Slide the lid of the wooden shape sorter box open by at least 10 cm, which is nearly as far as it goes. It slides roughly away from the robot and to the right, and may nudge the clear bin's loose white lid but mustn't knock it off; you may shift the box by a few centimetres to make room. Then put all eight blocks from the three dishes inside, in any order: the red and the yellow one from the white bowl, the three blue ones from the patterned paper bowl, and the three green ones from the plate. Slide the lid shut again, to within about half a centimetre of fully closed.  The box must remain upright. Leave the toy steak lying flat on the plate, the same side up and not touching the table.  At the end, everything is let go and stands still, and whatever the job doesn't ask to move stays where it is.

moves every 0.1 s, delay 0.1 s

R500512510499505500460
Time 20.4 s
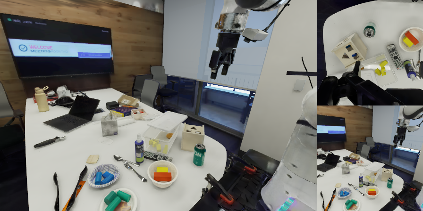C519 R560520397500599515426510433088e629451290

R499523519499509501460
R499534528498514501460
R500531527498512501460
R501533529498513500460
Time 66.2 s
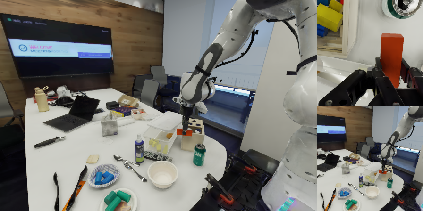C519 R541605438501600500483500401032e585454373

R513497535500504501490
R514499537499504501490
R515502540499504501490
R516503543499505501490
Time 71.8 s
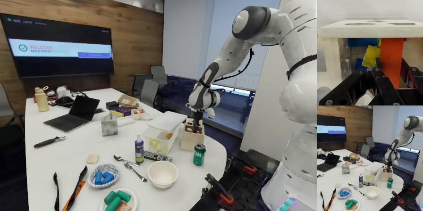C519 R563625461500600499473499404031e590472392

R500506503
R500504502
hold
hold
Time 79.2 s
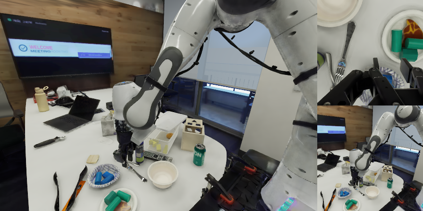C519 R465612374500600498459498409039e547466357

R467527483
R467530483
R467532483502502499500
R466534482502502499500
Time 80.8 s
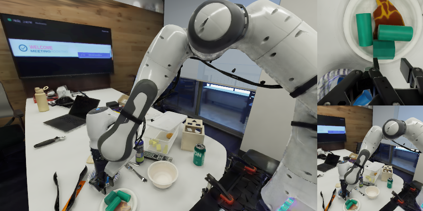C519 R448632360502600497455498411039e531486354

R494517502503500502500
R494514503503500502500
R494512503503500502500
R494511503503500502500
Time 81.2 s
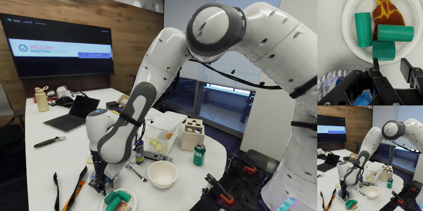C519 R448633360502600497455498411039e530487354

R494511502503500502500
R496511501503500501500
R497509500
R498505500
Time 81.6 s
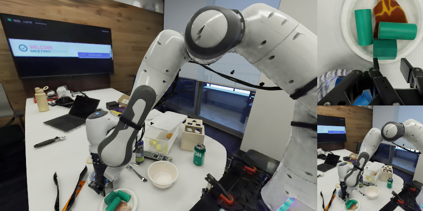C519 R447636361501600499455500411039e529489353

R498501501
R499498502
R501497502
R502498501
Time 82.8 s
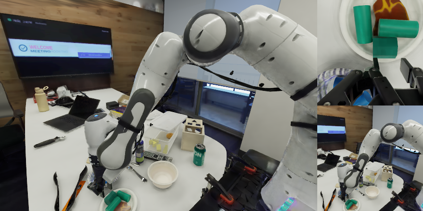C519 R446637361500600500455500411047e529490352

R511499497499502500510
R509498497
R506496497
R504495498
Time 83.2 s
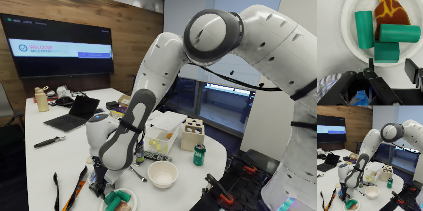C519 R448638361501600500454500411052e529489352

R502495498
R502496498
R502496498
R502497499
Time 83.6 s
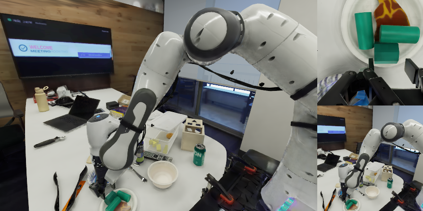C519 R449637360500600500454500411052e529488352

R502497499
hold
hold
hold
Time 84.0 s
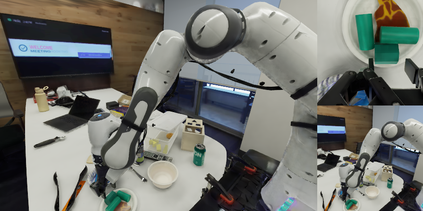C519 R449636361500600500454500411052e530488352

hold
R499501499
R499501499
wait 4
R498505501
R496509501
R496514501
R496517501
R495519501
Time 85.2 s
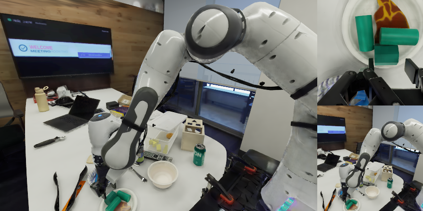C519 R450638360501600499454500411052e529488353

R493517502
R493516503
R493516503
R493516504
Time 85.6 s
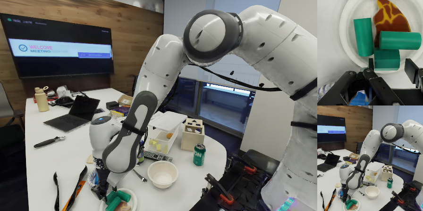C519 R450641359501600499454499411052e529490353

R493516504
R493513504
R493511505
R493509505
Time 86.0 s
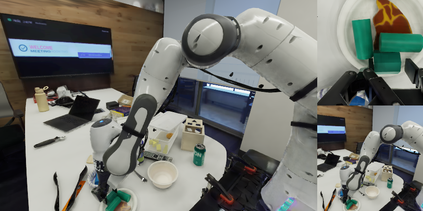C519 R450642359501600498453499412052e528492353

R493508505
R493507505
R493507505
R495507505
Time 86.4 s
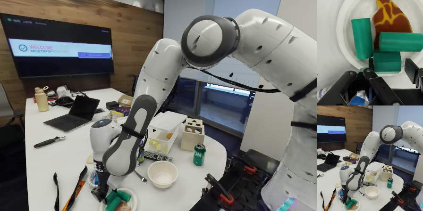C519 R450643360500600498453499412052e528493353

R496506503
R498503502
hold
hold
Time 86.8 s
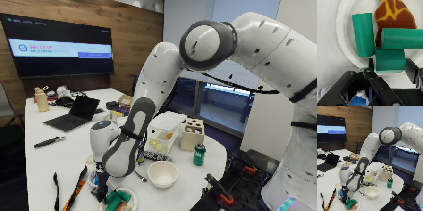C519 R449645361500600499453499412052e527494353

R500498499
hold
R502499500
R502499501
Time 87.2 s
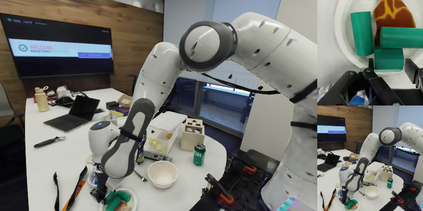C519 R448645360500600499454499411052e527495352

R502498501
R502498500
R501498499
R501498499
R501498499500500499460
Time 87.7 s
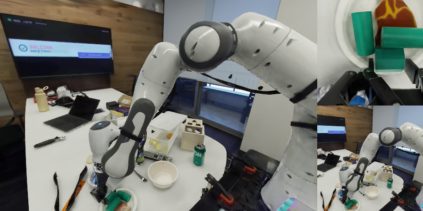C519 R448645361500600500454500411050e527495352

R501498499500500499460
R501498499500500499460
R501498499500500499460
R501498499500500499460
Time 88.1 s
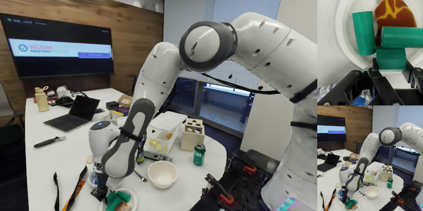C519 R448645361500600500454500411041e527495352

R501498499500500499460
R502499500
R502499500
hold
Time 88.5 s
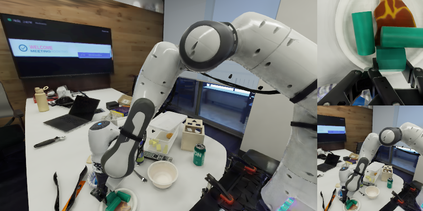C519 R448644360500600500454500411041e527494352

hold
R501487500
R500475500
R505453504500505500490
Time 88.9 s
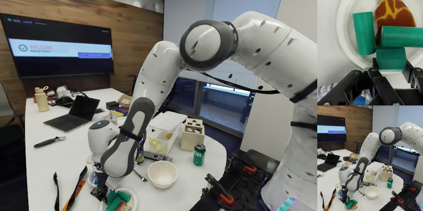C519 R448641361501600500454501411041e529490352

R512435506500510500490
R526430516499515500490
R540430526499518500490
R548445532499518500490
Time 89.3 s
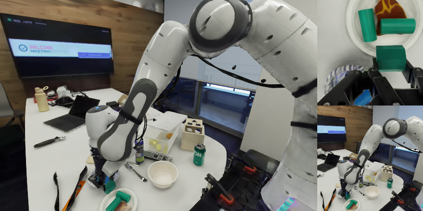C519 R451622366500600501444501417041e535478352

R550460533499517500490
R548471530499515500490
R537481521499512500490
R534485520499512501490
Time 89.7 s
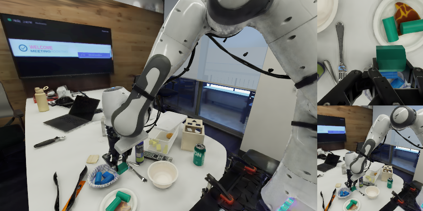C519 R463613376502600501433502425041e543467354

R532486522499512502490
R534486526499513502490
R528488523500511502490
R528488525500511503490
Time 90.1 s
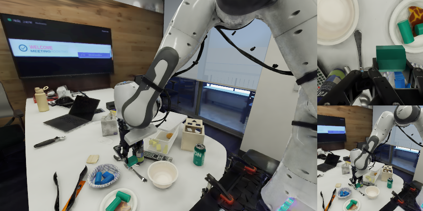C519 R472610383503600500427502432041e548463355

R529489526500512503490
R532489529500513503490
R527491525500511503490
R527492526501511504490
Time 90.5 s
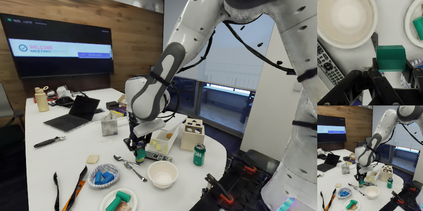C519 R482607392504600499420502441041e554459356

R528492527501511504490
R531492530501512504490
R526493526501510503490
R527494527501510503490
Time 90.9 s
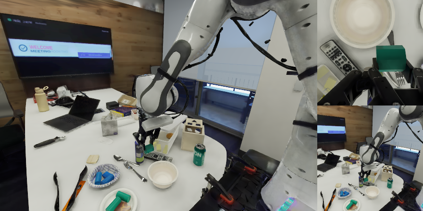C519 R490606399503600499414502448040e557457358

R527494528501510503490
R530494531501511503490
R525495527501510504490
R526496528501510504490
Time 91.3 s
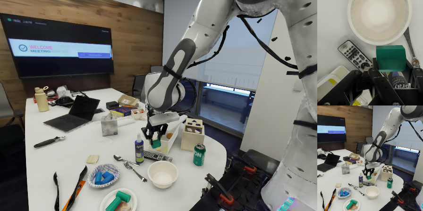C519 R500604408503600499409503459040e562455360

R528496529501510504490
R531496532501510503490
R526496528501508503490
R526497529501508503490
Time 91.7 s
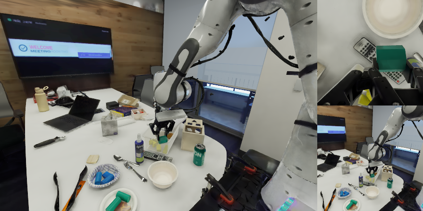C519 R508604416503600499406502467040e565454361

R527497530501509503490
R530497533501510503490
R526498528501508503490
R527498529502508502490
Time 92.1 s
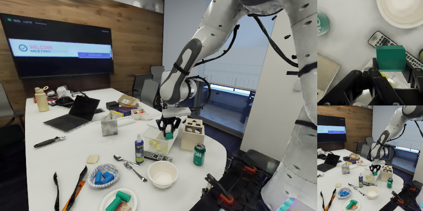C519 R517603424502600498403502477040e568454364

R528498531502509502490
R530498534502510502490
R525498530501508503490
R526498532501509503490
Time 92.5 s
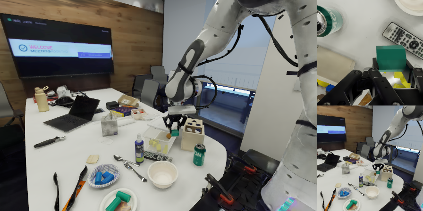C519 R526603432502600499401502486040e571454366

R526498534501509502490
R529499538501510502490
R523500533501508502490
R525501534501508501490
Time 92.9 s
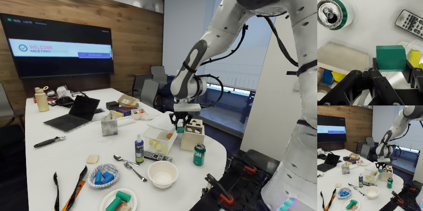C519 R535602440501600499400501496040e574454368

R526503535500509501490
R529504539500510501490
R524506535500508501490
R526508537500508501490
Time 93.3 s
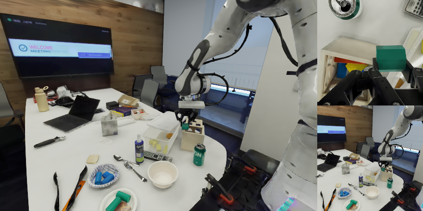C519 R545600449501600500400501507040e576455371

R527508537500509501490
R529508540500510501490
R525508536500508501490
R523508534500507501490
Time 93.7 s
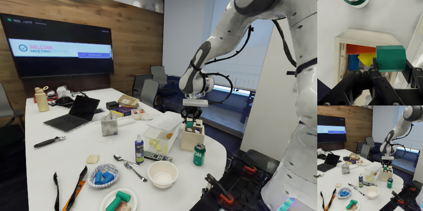C519 R553600456501600500401501515041e578456373

R519509530500506500490
R516508528500506500490
R514508525500505500490
R512508523500504501490
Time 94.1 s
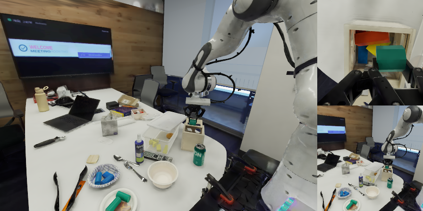C519 R558601462501600500402501521041e579458376

R510508520500504501490
R509508518500503501490
R508508517500503501490
R508508517
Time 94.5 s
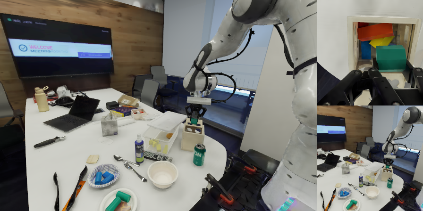C519 R561601465501600500403501525041e580459378

R508508517500503500490
R507508516
R505508513
R503508511
